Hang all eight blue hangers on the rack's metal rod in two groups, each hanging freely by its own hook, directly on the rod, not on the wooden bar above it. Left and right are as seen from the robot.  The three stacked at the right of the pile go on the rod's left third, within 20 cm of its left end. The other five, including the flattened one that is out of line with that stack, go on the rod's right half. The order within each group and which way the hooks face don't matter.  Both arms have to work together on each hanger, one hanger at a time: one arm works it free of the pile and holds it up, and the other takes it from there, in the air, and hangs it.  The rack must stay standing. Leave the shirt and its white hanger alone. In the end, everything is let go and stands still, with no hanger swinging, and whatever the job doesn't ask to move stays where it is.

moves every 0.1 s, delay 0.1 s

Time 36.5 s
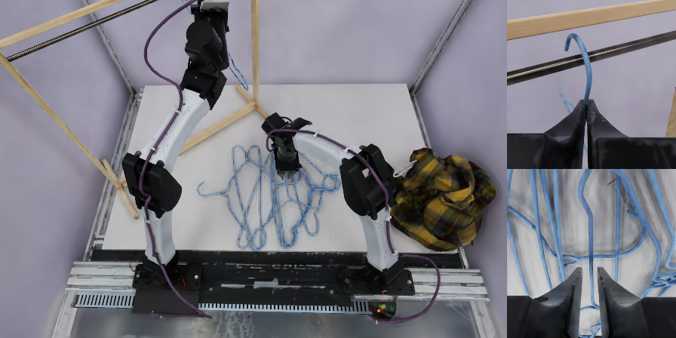C561 R519733372499598519600499507017 L468614435488467593598510517003

R501507507 L508507500495502497497
R501505507 L509507500497502498497
R501503507 L509507501497502499497
R501503506 L509506501
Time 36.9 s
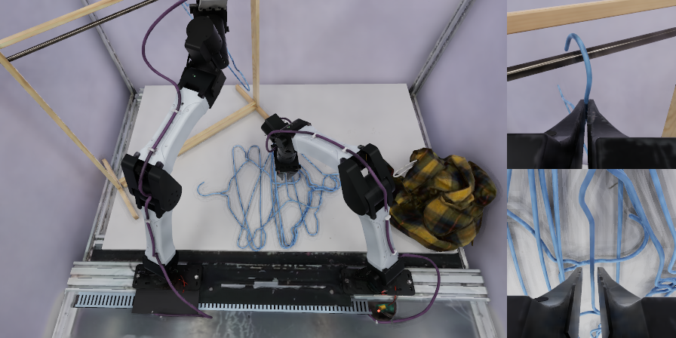C561 R519734373499598519600499507017 L468614435487470594598508516003

R502503506 L509505500
R501503505 L508503500
R501502503 L505502500
R501501502
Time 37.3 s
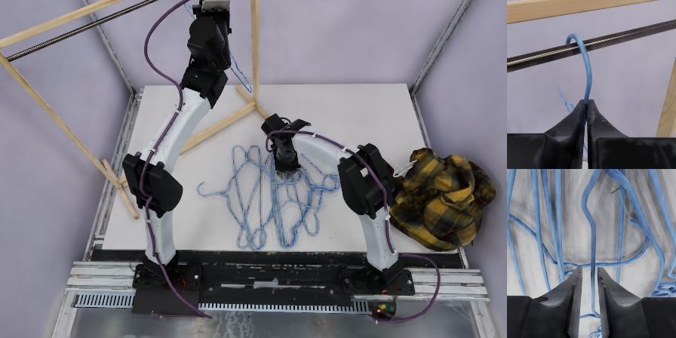C561 R519734374499598520600500508017 L470616435488471595599508515003

hold
hold
hold
hold
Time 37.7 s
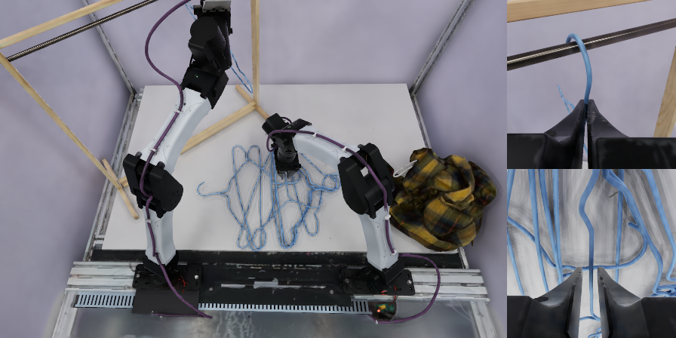C561 R519735374498598520600500508017 L470616435488471595599508515003

R500500499500500500492 L499500500500500500518
R500500499500500500492 L499500500500499500518
R500500500500500500495 L499500500500500500516
hold
hold
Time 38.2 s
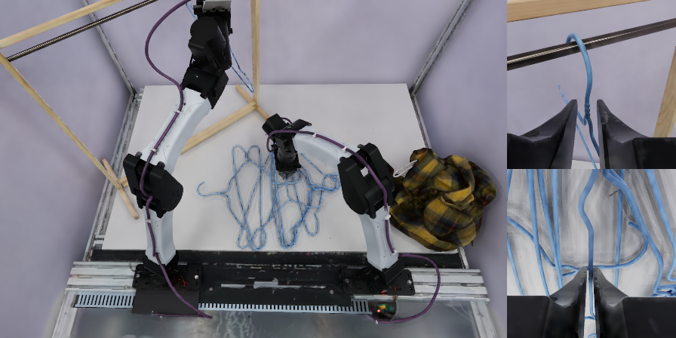C561 R519735374498598520600500508009 L470616435488471595599508515020

hold
hold
R500498501500500500491 L501501493
R500499500500500500491 L502501487
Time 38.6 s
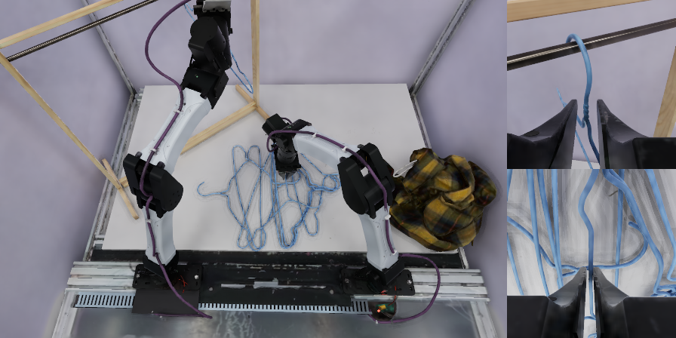C561 R519735374498598520600500509007 L470616435488471595599508515020

R499499500 L502502479
R499499500 L502497468
R499488501 L500487458504500501500
R500478502501501501500 L498483454505500502500
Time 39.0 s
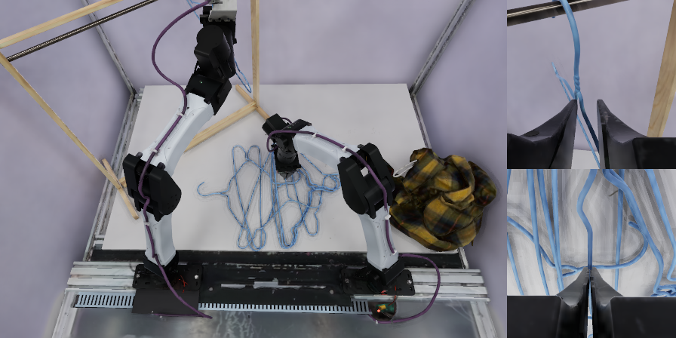C561 R519735374498598520600500509003 L473623432490476597599511513020

R498466504502502503498 L499488454505501508500
R497457506503502504498 L501496456504502514500
R494448509505504507498 L503505459503503519500
R493441512507505510498 L505508462502503521500
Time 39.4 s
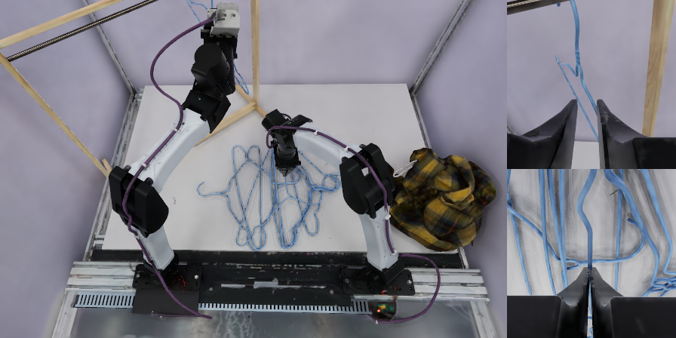C561 R518730375497598520600501508003 L474624421494475597598518511020

R493443511507506511498 L505504468503504520500
R493439512508507512498 L506502470503505520500
R491437513509508514498 L506503470503506520500
R490437514510508514498 L506505470503506520500
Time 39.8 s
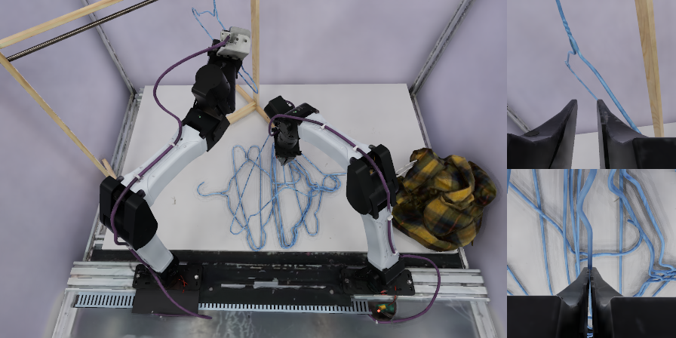C561 R516717381490596527599509504003 L476631412503477597592538506020

R490435514510508515498 L507506469503506521500
R490433514511508516498 L508506469503507521500
R490434513511508516498 L507507470503507520500
R491433513511509516498 L508507470503507520505
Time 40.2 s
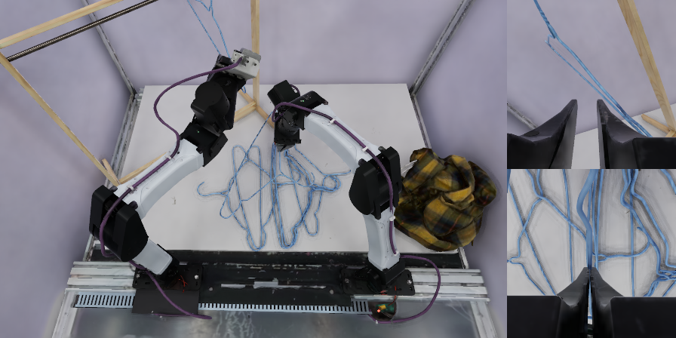C561 R513705386482592535598520499003 L479637405513480597584554500020

R490432513511509517498 L508508470503507521505
R490432513511508517498 L509508470502507520500
R494447507509506513498 L511513467502507523500
R497462501506505509498 L513517464501508526500
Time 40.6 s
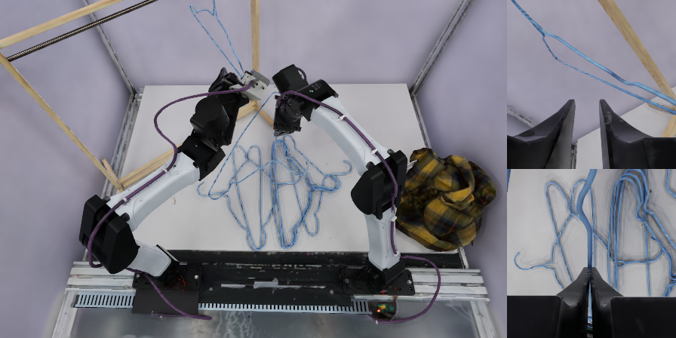C561 R511691391474585545595531496003 L481641397522483596573568495024

R499474497503503506498 L516523462501508529500
R499477497503503505498 L517526462500509530500
R500477498503502505498 L519527463500508530500
R499476498504502505498 L519528464500508530500
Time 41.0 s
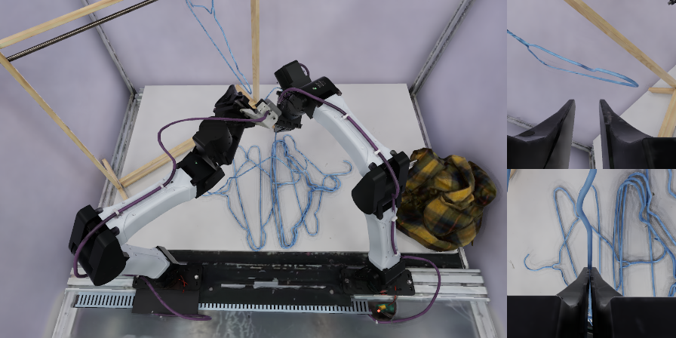C561 R511691391474585545595532493003 L487648386534490594554584489024

R499477499504502505498 L520528465500508530500
R499480499504501504498 L519529466500507530500
R500486500503500503498 L517530468500506529505
R500496501 L517531469501505529505
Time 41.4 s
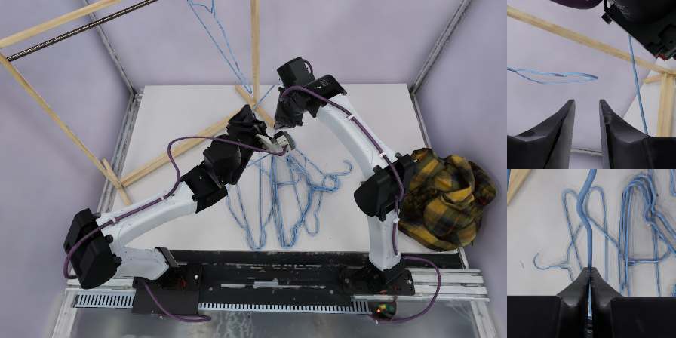C561 R511685391472583548593536493003 L495655377545499589532593485025

R499504501 L516533471501505529505
R498507501 L515535473501505530500
R499506502 L514538476501505530500
R499506502 L514544479501505532500
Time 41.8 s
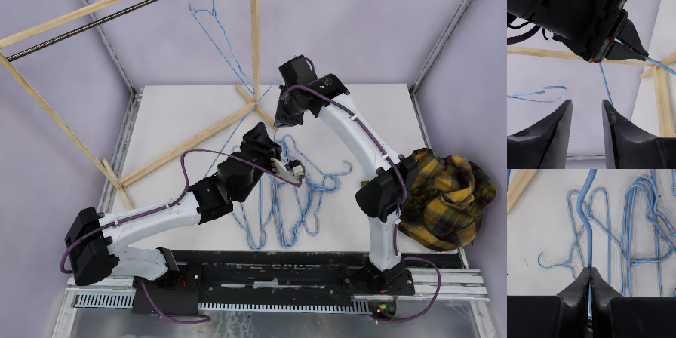C561 R511683391471582549593537494003 L503663366552511585505599484030

R499506502 L513551482500505533500
R499506501 L512555484500505534500
R499506502 L509555487500506534500
R500506502 L506554489501506534500
